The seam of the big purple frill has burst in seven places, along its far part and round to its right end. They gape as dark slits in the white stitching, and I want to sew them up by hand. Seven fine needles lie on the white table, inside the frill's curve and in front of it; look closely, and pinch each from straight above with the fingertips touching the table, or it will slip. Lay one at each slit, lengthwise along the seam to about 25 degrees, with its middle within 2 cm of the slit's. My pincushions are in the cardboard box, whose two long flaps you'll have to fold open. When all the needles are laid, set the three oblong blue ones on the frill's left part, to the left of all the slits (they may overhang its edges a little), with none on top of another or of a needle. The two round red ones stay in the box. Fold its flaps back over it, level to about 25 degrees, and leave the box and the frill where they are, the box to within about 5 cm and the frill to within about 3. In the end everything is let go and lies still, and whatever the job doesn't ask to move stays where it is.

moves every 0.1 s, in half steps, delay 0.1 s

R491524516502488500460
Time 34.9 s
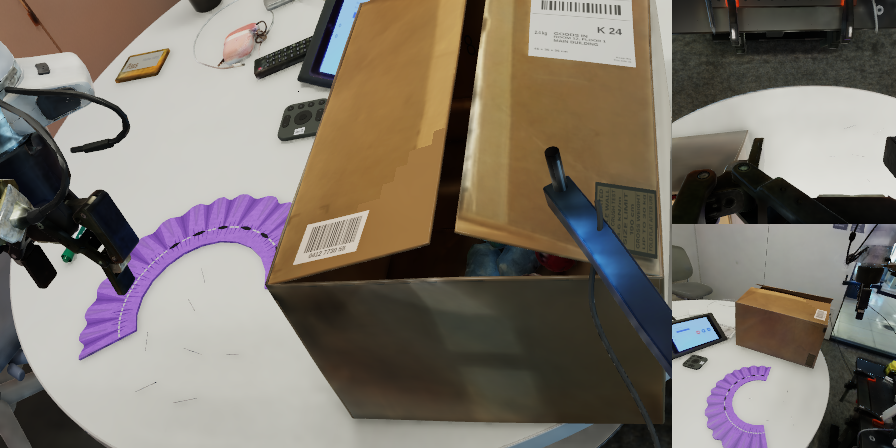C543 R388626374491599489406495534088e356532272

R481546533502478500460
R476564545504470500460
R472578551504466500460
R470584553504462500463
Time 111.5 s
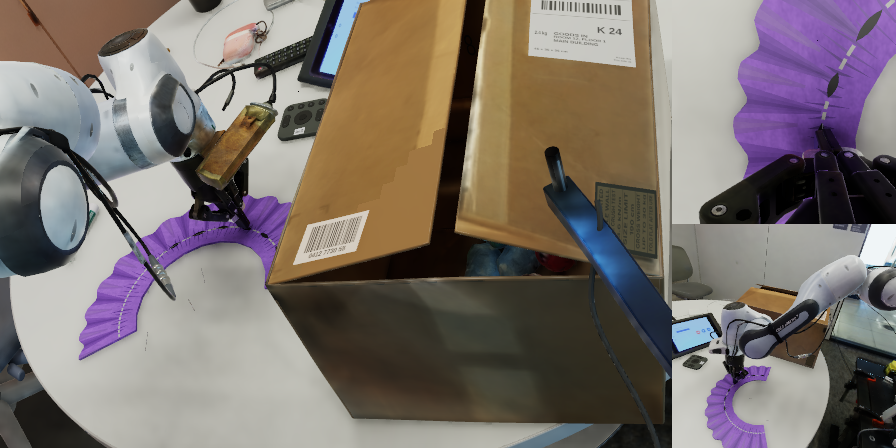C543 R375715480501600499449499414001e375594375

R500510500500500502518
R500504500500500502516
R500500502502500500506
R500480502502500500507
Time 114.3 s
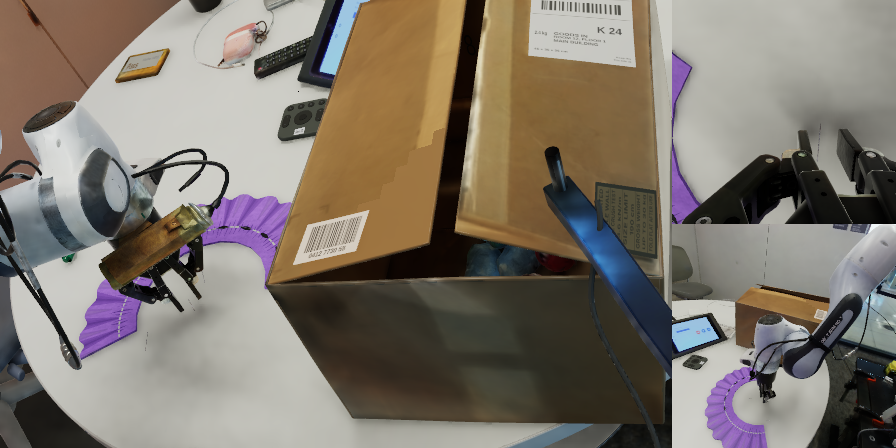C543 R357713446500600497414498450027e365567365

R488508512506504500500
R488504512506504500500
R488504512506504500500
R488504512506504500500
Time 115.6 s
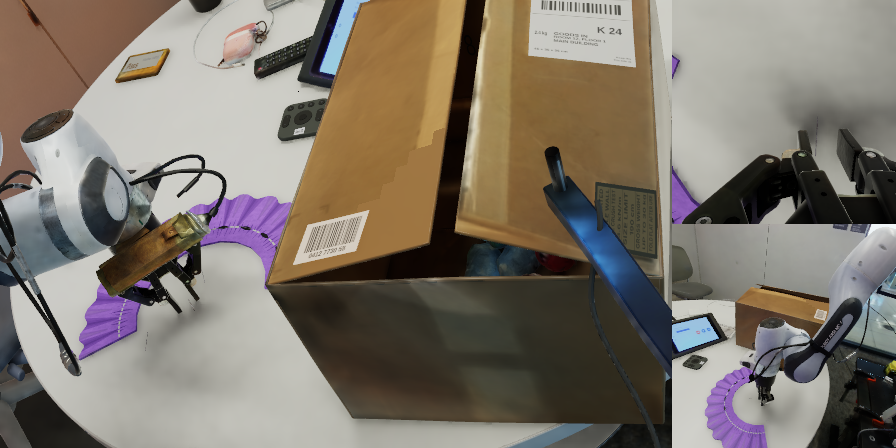C543 R355714448500600500412500452027e364568365

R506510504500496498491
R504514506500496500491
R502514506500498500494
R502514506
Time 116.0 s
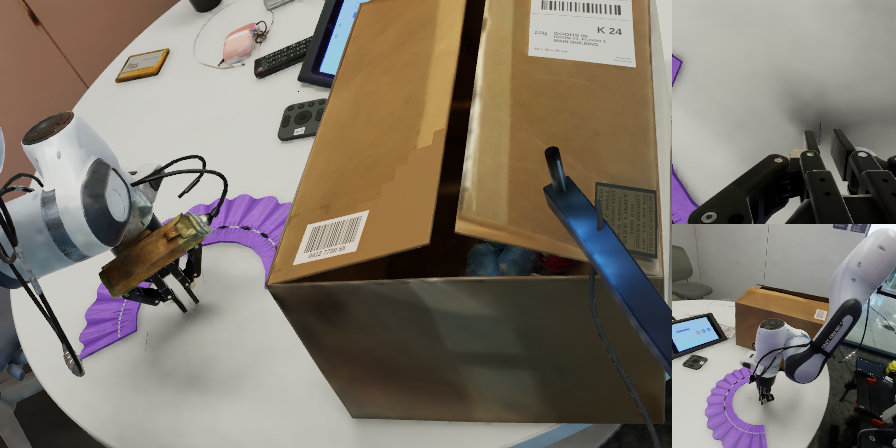C543 R355715447500600500413500451017e364568366

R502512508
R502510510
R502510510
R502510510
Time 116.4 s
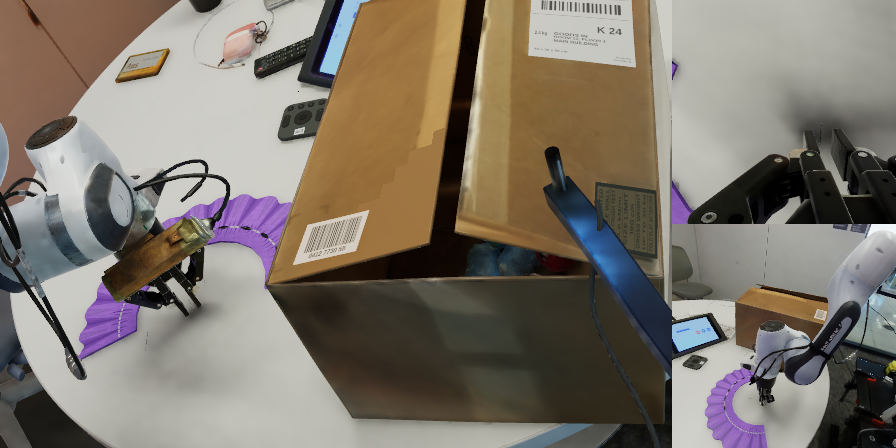C543 R356717447500600499413500451017e364569366

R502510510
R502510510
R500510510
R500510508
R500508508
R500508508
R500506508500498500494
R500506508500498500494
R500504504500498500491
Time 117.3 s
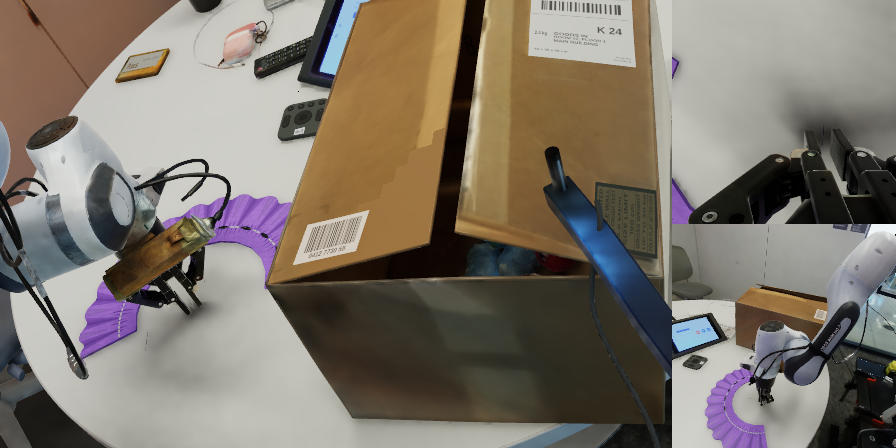C543 R356717448500600500413500451012e364569366

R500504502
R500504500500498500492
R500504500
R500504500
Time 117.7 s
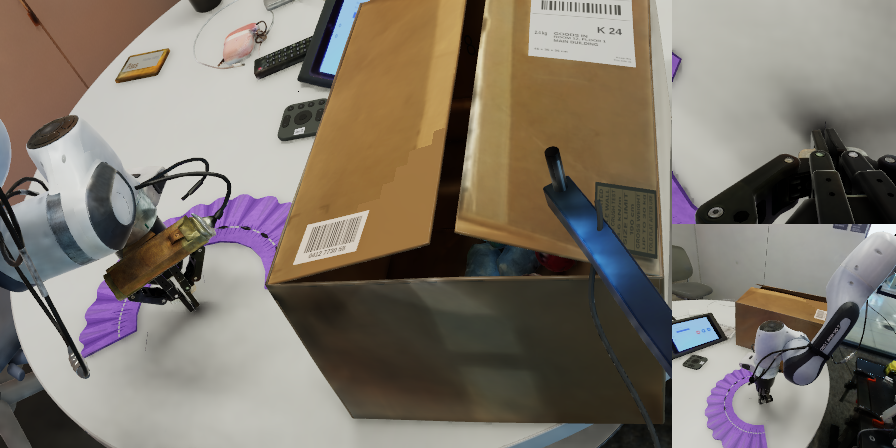C543 R356717449501600500413501451004e364570366

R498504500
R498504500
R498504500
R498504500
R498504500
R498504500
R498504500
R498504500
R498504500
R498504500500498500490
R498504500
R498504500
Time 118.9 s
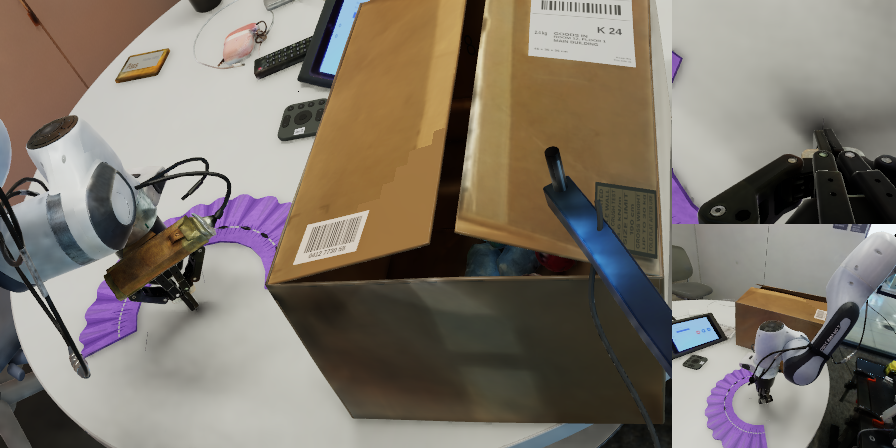C543 R356717449501600500413501451002e364570366

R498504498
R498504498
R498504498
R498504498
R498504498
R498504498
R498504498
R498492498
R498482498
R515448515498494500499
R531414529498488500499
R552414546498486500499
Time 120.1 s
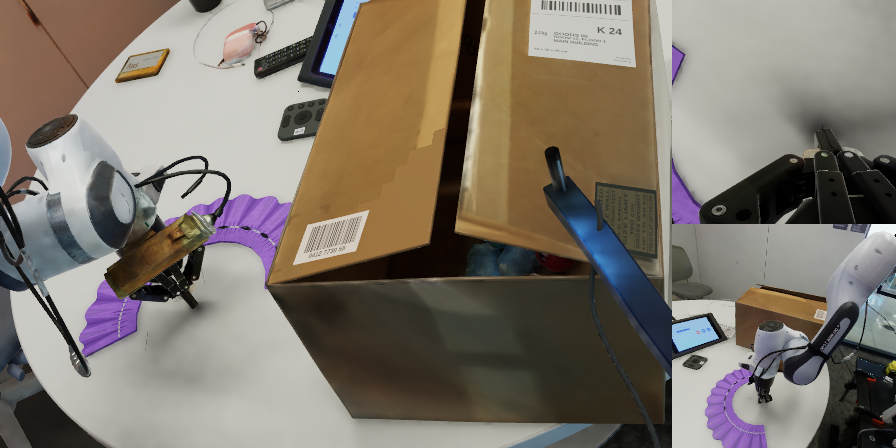C543 R357715451501600501414502449001e365569366

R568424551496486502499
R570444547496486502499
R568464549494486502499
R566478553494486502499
